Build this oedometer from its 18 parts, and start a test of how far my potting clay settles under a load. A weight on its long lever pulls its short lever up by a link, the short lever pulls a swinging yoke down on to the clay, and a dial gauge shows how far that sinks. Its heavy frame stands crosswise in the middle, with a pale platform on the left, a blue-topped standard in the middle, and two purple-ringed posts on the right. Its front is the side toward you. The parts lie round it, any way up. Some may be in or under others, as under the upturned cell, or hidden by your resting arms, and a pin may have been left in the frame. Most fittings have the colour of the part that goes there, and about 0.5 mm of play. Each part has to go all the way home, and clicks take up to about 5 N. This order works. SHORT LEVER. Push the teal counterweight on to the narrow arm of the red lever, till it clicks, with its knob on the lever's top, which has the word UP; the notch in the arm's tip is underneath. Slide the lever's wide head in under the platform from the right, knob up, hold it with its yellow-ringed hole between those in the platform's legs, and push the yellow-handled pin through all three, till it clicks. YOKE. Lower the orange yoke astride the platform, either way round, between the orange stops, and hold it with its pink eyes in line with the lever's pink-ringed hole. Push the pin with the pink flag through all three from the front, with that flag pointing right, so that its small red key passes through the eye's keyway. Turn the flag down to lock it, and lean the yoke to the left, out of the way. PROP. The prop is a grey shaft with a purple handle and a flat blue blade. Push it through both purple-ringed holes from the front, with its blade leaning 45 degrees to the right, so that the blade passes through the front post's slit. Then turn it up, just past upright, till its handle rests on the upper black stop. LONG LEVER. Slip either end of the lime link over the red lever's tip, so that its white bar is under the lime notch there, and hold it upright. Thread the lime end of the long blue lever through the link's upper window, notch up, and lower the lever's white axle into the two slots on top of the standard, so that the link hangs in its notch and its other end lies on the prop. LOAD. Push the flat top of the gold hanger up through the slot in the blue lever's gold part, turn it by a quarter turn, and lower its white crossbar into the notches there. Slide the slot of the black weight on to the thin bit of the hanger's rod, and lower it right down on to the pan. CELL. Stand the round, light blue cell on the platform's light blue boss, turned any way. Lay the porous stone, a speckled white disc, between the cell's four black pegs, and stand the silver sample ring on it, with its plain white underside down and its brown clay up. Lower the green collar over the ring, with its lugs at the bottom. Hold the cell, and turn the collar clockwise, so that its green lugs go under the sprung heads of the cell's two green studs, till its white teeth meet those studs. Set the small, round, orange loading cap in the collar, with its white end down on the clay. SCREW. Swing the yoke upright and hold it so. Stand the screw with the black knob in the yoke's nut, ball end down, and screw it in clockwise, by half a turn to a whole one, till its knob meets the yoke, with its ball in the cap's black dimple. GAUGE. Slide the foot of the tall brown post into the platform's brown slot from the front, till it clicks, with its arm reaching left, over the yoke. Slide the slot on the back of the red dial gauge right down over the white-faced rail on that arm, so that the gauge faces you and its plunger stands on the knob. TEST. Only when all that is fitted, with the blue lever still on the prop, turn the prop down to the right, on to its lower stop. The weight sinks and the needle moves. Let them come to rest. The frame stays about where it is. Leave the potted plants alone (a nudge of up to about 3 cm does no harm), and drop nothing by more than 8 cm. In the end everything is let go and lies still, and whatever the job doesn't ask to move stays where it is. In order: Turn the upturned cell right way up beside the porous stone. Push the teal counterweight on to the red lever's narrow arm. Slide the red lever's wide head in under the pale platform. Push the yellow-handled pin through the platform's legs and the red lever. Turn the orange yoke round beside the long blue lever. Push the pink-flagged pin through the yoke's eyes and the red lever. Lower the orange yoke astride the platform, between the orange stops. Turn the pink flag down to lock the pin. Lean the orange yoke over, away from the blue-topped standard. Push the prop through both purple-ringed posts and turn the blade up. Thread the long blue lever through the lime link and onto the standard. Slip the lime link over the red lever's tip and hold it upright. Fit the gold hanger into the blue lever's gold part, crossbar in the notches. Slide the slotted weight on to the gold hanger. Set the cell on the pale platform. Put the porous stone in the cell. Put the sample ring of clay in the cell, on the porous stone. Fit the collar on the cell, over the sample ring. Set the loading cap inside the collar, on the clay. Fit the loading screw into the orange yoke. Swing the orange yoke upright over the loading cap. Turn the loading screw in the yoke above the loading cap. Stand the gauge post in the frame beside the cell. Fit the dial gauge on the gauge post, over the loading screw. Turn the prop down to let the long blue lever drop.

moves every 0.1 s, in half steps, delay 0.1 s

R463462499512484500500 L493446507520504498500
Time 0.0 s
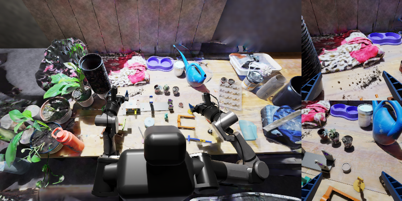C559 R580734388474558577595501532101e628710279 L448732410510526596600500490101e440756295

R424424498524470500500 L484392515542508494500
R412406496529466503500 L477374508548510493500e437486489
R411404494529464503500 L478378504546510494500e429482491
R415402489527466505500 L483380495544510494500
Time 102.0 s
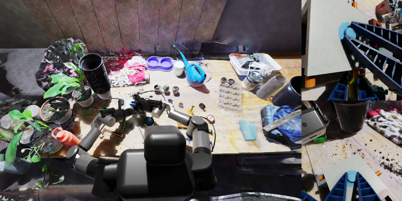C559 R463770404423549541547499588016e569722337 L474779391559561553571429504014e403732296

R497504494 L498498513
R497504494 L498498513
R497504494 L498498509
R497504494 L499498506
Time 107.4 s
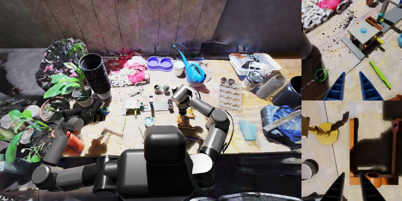C559 R564777384523597497492499400025e592699338 L428746375546564561580500440024e385703269

R501496506
R499496506
R497496505
R497496505
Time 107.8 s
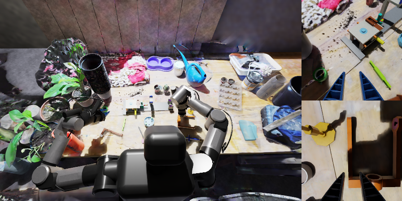C559 R564778384523597497490499400025e591700338 L428746375546564561580500440024e385703269

R499498504
R499498504
hold
hold
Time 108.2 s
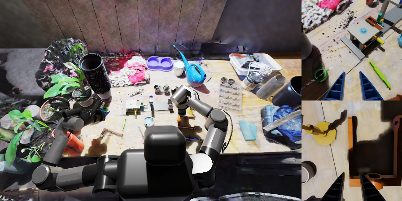C559 R564778384523597497490499400025e591700338 L428746375546564561580500440024e385703269

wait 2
R504516499
R506534499500500502500
R509538494
R509530494
R505522495
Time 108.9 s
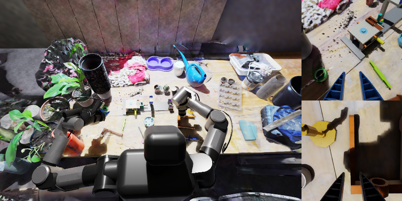C559 R565782385522598498490500401025e591702337 L428746375546564561580500440024e385703269

R503518495
R501512496500500500474e500494500
R501506496500500500474e502492502
R506498499500500498487
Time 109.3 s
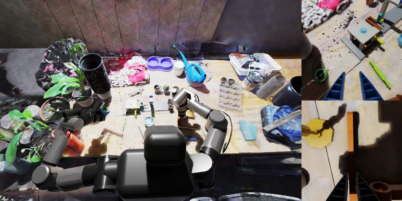C559 R565786384522598498490500401010e591703337 L428746375546564561580500440024e385703269

R504498499500500500493
R502500500500500500493
R502500498500500500493
R502496498
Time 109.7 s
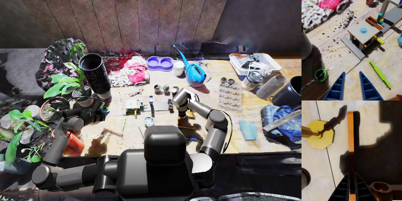C559 R565785384522598498490500400008e592702337 L428746375546564561580500440024e385703269

R502490500
R500476500
R498462500
R498450502
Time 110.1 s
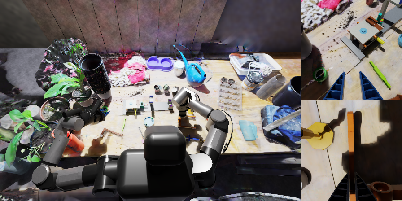C559 R566782384522597498490500400008e592701337 L428746375546564561580500440024e385703269

R501444504
R499464504
R498488502e498484502
Re498490502
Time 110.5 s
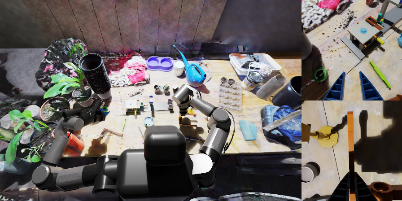C559 R565774384522598498490500401008e593697337 L428746375546564561580500440024e385703269

R502498502
hold
hold
R490504492500480500493
R480508481500458500493
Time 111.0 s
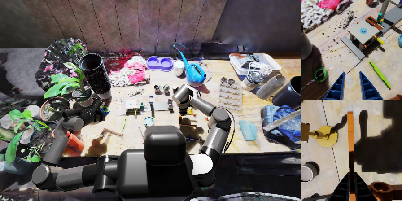C559 R565774384522598499493500400008e593696337 L428746375546564561580500440024e385703269

R475512474500450500493
R477512474500450500493
R477512474500450500493
R477514474500452500493
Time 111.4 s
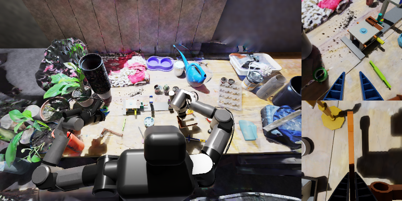C559 R560776379521598507529501404008e596695336 L428746375546564561580500440024e385703269

R477514474498452500493
R477512474498450500493
R477512474500450500493
R477514474500452500493
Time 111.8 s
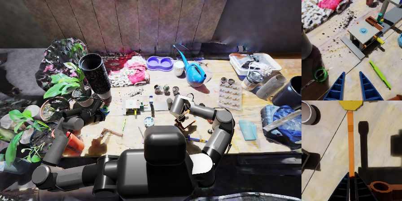C559 R555778375516598514562501421008e598696334 L428746375546564561580500440024e385703269

R487530482500472500493
R499544492500494500493
R501532494
R499512494
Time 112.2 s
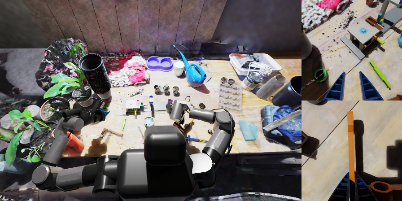C559 R553783372514598517574501433008e599698334 L428746375546564561580500440024e385703269

R498502498
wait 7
R500506500
R500508500
R500510500
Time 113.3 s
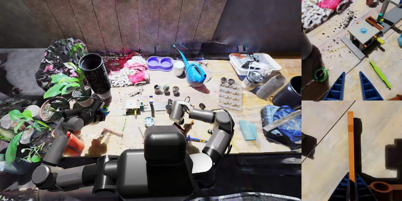C559 R552785372514598517574501433008e599698334 L428746375546564561580500440024e385703269

R500508500
R500506500
R500500500
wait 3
R500500500500500500515
R500500500500500500515
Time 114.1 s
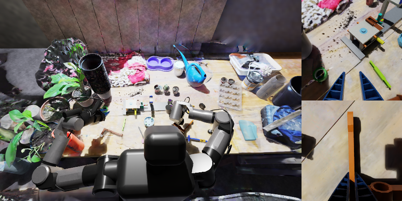C559 R552786372514598517574501433009e599699334 L428746375546564561580500440024e385703269

R500500500500500500511
hold
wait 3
R498490498
R497482496
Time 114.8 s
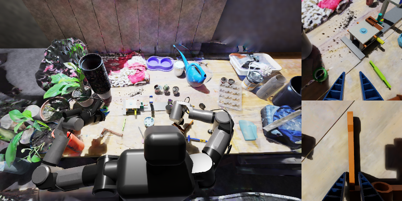C559 R552786372514598517574501433021e599699334 L428746375546564561580500440024e385703269

R495462497
R495448495
R459464475496478503500
R426488451493454507500
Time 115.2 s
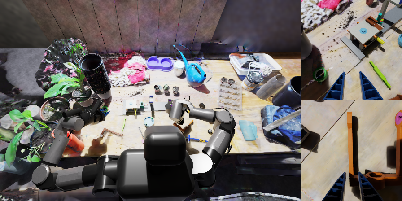C559 R550779369513598516576500435021e598696334 L428746375546564561580500440024e385703269

R409500436489446508500
R409500437489448508500
R407500438489448508508e459528518
R411500437489446508508e452530517
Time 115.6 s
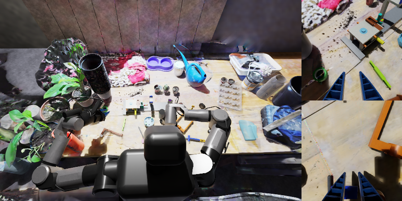C559 R532778357503599512594501467023e593697337 L428746375546564561580500440024e385703269

R408502434489448508505
R411500435489448508500
R409500436489446508500
R411500437489448506500
